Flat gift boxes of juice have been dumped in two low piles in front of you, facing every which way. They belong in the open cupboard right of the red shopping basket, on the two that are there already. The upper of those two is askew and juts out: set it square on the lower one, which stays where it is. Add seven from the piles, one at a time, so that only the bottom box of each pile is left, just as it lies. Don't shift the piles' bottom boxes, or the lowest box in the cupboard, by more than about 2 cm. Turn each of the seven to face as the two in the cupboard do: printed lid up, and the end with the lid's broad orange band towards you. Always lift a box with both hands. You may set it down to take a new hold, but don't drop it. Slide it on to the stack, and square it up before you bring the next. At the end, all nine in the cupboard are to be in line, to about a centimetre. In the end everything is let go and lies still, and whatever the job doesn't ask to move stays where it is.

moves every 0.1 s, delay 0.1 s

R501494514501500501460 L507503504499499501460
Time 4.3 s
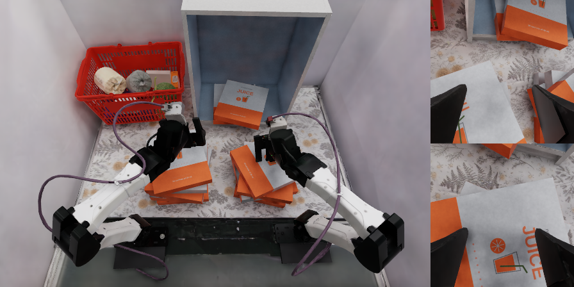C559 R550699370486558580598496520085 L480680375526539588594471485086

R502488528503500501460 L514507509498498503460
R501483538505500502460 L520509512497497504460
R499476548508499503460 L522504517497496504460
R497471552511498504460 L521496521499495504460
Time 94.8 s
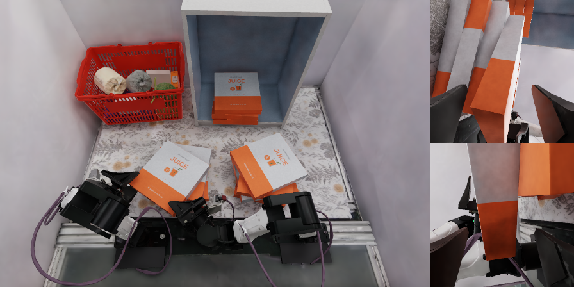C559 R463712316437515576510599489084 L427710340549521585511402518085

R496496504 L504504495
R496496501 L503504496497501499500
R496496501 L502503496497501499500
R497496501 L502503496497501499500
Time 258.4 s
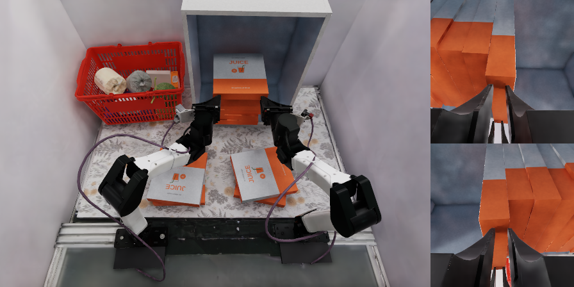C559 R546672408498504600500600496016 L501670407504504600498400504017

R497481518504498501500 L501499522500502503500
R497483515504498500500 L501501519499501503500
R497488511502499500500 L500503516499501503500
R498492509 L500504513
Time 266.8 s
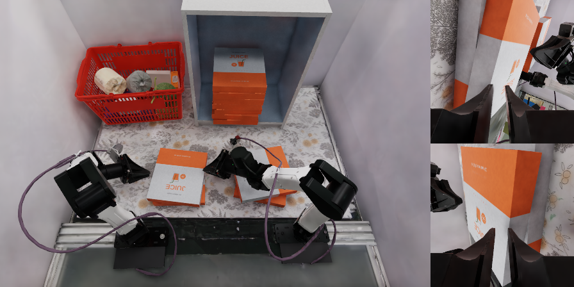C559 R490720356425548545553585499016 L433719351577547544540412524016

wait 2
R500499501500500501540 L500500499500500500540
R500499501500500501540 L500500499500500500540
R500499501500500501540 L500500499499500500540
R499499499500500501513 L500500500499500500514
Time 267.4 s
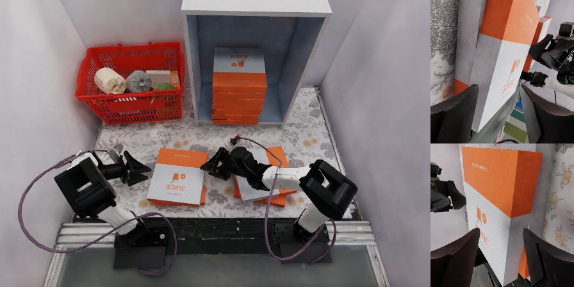C559 R490720356424547545553585500058 L433719351577547544541412524059

R499500499500500500509 L500500500499500500509
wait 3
R493497502501493499500 L507498499500500500500
R486494503501485499500 L514496499500501501500
R480493502502480499500 L519496498
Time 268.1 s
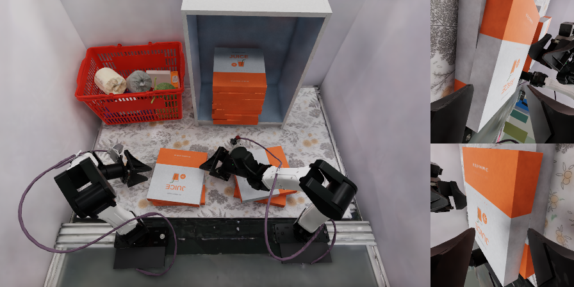C559 R489721356423548543553585500066 L434720350577547543540412525068

R477490500503478500500 L519495500502500500500
R479488499503477501500 L516494494501500498500
R483488501502478502500 L516494488499500494500
R482489512502476502500 L519493478499501493500
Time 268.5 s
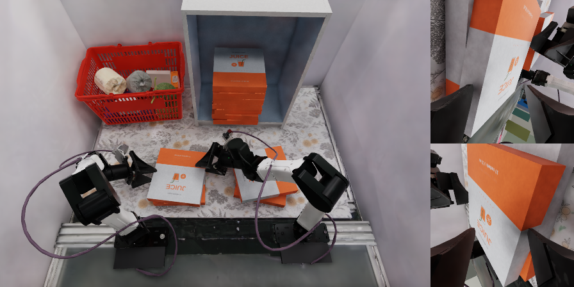C559 R485719359418547532552585507066 L438719349577548543543412522068

R479488521503474503500 L524492470498501492500
R473488528503477503500 L532491463497502492500
R500500500500500500500 L500500500500500500500
R500500500500500500500 L500500500500500500500
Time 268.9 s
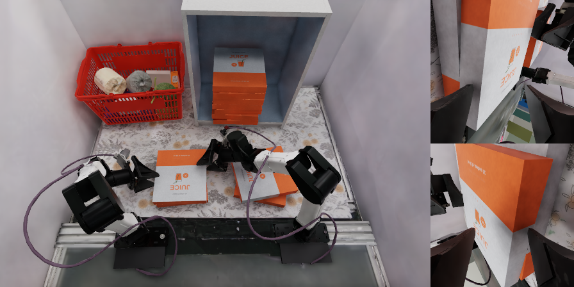C559 R484722367416551521553584509067 L442718343577547544542412519068

R512503476500503500500 L497501505
R504494484 L500498501
R498485497503500503500 L500497501
R496483499504500504500 L500497501
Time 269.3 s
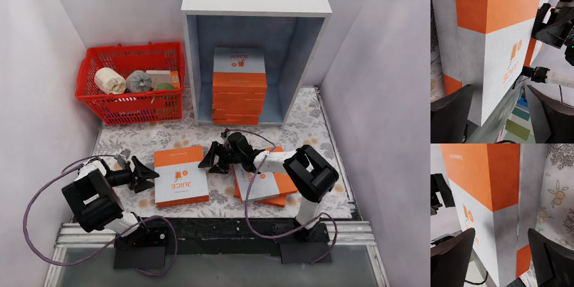C559 R488727361419554521556583505067 L441719344578546543541411521068

R496484498503499503500 L500497501
R497485497503499503500 L500497501
R497485497503499503500 L500498501
R497487497502499502500
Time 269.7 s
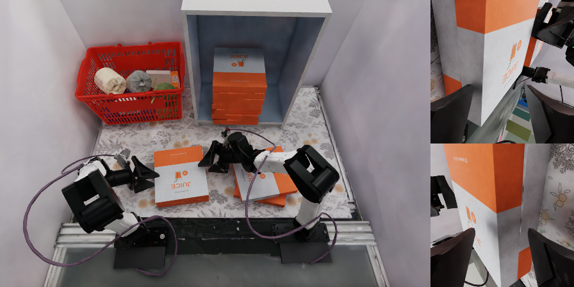C559 R487725362418552523555583506067 L441719344577546543542411520068

R498492497
R499499498
R500502499
R500503500
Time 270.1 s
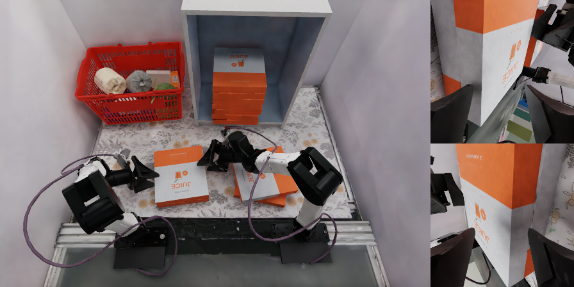C559 R487722361417550523553584508067 L441719344577546544541411520068

R500503500
R506490502500499500500 L494492498
R511478505501498501500 L487484496499500501500
R512477504 L487482495
R510478504502499501500 L488482497
R507484504 L494488494
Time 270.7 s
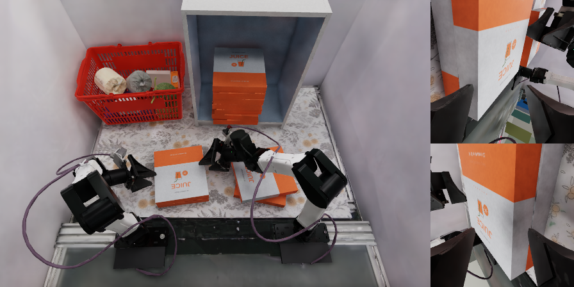C559 R490718361417550523553585507067 L438715344577545545541411519068

R506491502500498499500 L496489493498502500500
R506492503 L494490494
R504491502 L493491496
R503489504 L495494497
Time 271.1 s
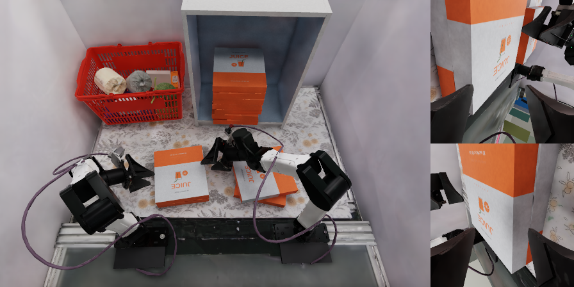C559 R491719360418553522555583505067 L438712343578544545540410520068

R501488505503499502500 L496496498
R500489505503499502500 L496498498
R499489505503499502500 L496498499
R499490505503499502500 L495498499
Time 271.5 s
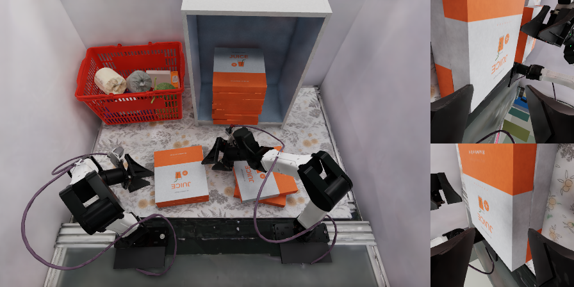C559 R492718360418553522555583505067 L438711343578544545539410520068

R499491504503498502500 L496499499
R499492504502498501500 L497501498
R499494502 L499502498
R499498500 L499502499
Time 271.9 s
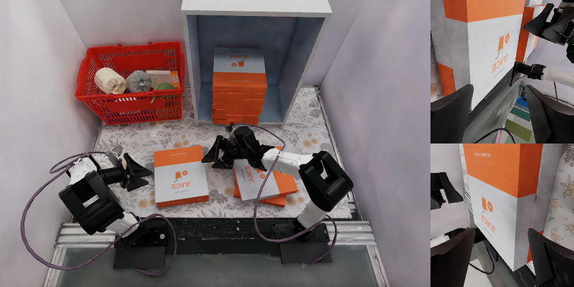C559 R491716362417551522554584507067 L437711342577546544541411519068

hold
R501503498
R500502499
R500502499
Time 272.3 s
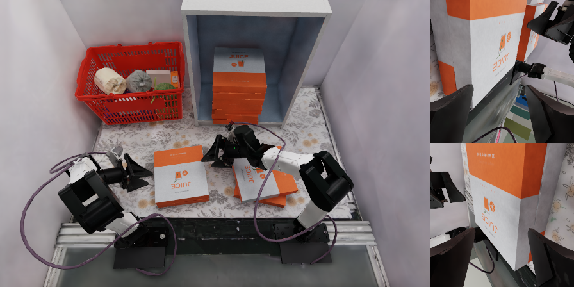C559 R491715362417551522553584508067 L437711342578546543541411520068

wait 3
R497499507495504504500 L501498506502497500500
R494498513490508507500 L502496512503494499500
R492494517485511510500 L503497515502492498500
R491493520482512511500 L505497515500491497500
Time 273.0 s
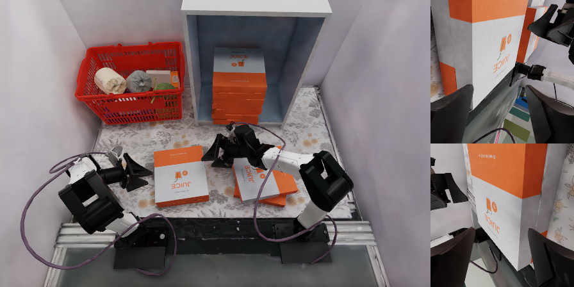C559 R491714363416550522552586504067 L436711343576547545542412522068

R494505513484509507500 L507503510499493495500
R497515506488506504500 L508509506498495494500
R499522499491503501500 L507511503499497494500
R501524497493502500500 L506509502499498495500
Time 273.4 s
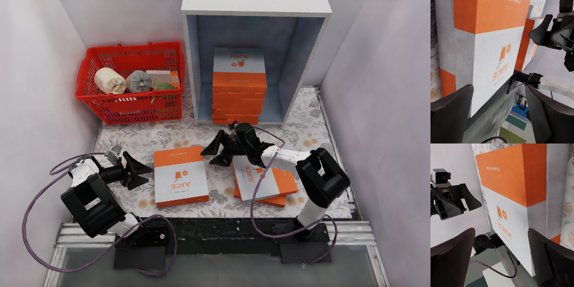C559 R490713366415547524545588489067 L436713346574547549539412526068

R502527496494502499500 L506511502500499495500
R503529496494501499500 L506512501501499496500
R502529496495501499500 L507512501501499496500
R502526497495501499500 L507508501501499496500
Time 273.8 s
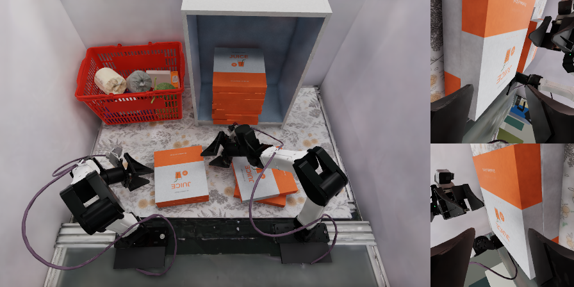C559 R490717366415547523545588487067 L436716346574547548538412527068

R502520497497501499500 L504506502501499498500
R501515499498501500500 L502506502
R500512500499500500500 L501508501501500499500
R500512501500500500500 L500509500500500500500
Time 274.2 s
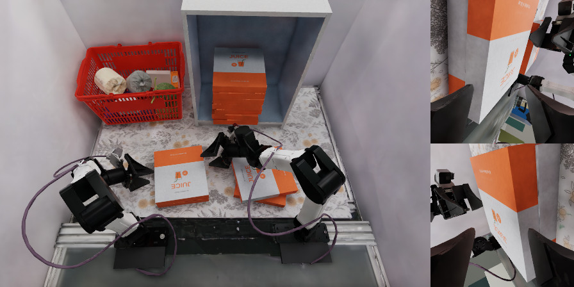C559 R490717366415546524545589488067 L436717347574547549538412527068

R500514500 L501507500
R500515499 L501506500
R501515499 L502505499
R501515499 L502505499
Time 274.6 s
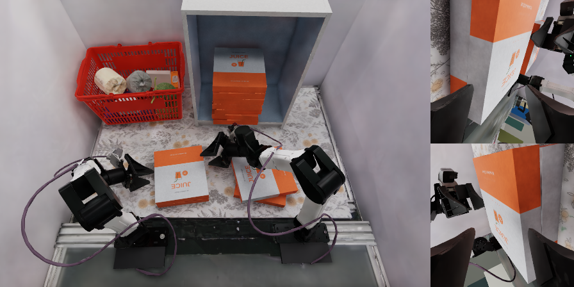C559 R489717367414545524544589489067 L435718347574547549538412527068

R502516498 L502505499
R502515498 L502505499
R502511497 L502505498
R501505498 L503503498
